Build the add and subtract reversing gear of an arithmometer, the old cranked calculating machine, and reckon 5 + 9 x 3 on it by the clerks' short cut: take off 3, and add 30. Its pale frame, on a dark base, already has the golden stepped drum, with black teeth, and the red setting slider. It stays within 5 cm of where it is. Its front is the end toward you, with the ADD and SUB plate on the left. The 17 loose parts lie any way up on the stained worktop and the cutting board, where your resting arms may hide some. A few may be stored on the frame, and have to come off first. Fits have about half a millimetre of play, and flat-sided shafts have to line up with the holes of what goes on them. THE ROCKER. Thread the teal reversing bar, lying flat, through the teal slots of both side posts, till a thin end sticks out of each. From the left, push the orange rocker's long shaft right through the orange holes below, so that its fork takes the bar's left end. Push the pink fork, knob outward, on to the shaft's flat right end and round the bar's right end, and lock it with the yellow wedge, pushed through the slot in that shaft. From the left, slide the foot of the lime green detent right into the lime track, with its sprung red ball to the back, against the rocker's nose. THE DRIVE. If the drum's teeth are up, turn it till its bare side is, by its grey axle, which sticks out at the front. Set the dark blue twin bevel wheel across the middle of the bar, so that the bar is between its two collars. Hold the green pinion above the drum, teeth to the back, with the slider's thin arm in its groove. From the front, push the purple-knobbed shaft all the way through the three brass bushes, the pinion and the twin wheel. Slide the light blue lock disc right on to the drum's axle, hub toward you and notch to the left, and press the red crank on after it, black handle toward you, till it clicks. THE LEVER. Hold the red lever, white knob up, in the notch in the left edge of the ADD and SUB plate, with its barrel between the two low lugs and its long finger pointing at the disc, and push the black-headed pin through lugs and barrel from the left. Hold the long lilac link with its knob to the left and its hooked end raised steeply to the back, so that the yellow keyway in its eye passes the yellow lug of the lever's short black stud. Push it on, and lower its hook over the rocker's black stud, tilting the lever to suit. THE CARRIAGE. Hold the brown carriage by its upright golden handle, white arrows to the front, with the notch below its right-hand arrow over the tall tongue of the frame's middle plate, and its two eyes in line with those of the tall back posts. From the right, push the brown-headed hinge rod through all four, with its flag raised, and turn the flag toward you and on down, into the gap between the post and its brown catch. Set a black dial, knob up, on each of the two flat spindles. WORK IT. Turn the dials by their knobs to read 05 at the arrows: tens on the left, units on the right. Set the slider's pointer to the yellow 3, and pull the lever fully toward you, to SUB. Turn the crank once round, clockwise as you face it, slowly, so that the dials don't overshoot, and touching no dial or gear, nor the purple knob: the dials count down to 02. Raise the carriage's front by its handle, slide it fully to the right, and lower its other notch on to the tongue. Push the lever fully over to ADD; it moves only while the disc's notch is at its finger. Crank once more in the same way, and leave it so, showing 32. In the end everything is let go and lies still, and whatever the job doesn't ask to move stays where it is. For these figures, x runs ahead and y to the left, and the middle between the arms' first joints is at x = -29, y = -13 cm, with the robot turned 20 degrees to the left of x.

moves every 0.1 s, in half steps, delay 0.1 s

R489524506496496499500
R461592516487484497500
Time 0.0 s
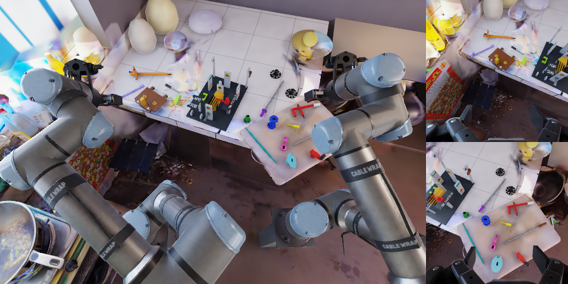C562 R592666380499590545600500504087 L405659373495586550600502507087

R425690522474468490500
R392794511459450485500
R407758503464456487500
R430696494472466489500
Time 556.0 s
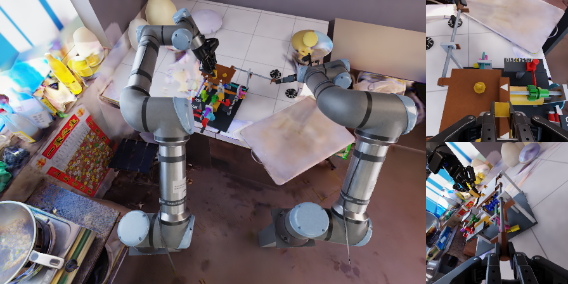C562 R578731459406535503528571564017 L499721464544588480457500410021

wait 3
R490500505
R481500510
R471500514
R466500518
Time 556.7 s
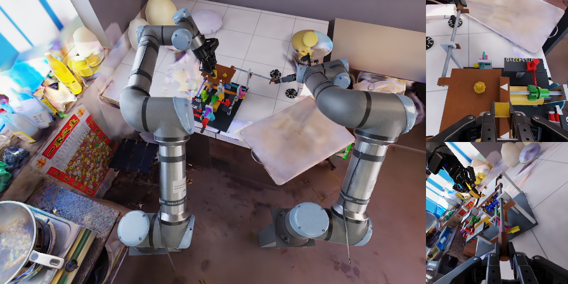C562 R576731460406534503528571564017 L499721464544588480457500409021

R463500518
R460500518
R460500518
R460500518
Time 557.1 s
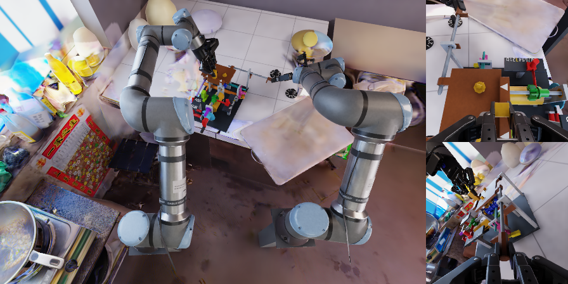C562 R572731462406534503528571564017 L499721465544588480457500410021

R470500513
R472500513
R475500513
R477500511
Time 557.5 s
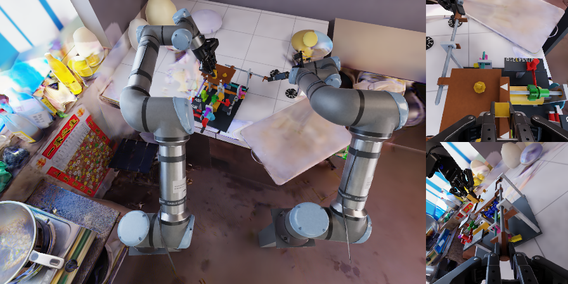C562 R568731464406534503528571564017 L499721465544588480457500409021

R475500513
R477498511
R475498513
R474498511
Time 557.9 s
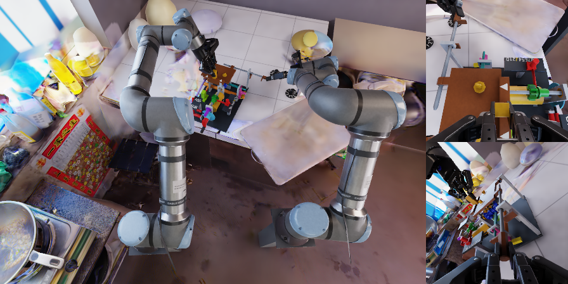C562 R566731465406534504529571564017 L499721465543588480457500409021

R477500511
R479500511
R484498509
R485498508
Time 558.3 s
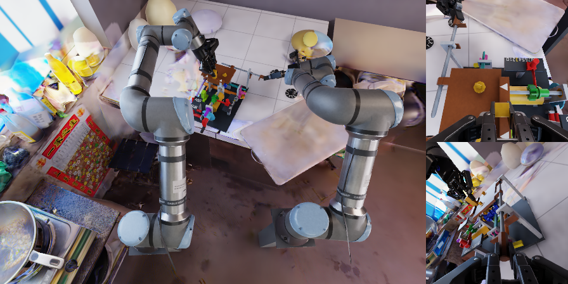C562 R563731466406534503528571564017 L499721465543588480458500409021

R486498506
R486498506
R489498506
R490500505
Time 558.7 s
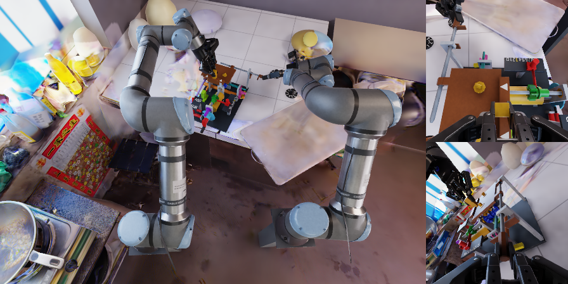C562 R561731467406534503528571564017 L499721465543588480458500409021

R490500505
R492500506
R490500505
R492500506
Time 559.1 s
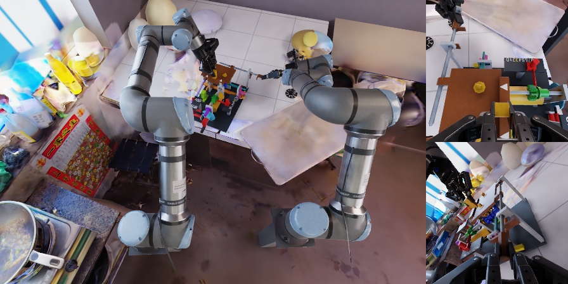C562 R560731468406534503528571564017 L499721464544588480458500409021

R493500505
R493500505
R492500503
R492500503
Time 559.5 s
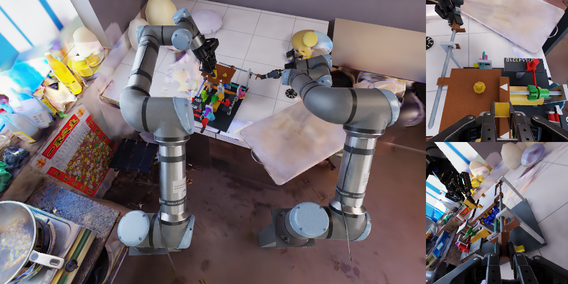C562 R560731468406534503528571564017 L499721464544588480457500409021

R490500505
R492500503
R495500503
R496500502
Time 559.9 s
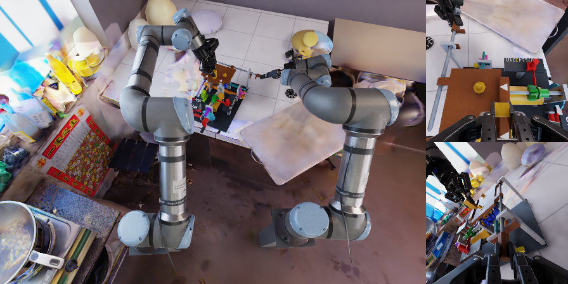C562 R559731468406534503528571564017 L499721464544588480457500409021

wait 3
R497500503 L500502500
R495500503500500497490 L500502500501500501490
R493500505
R490500505
R489500506
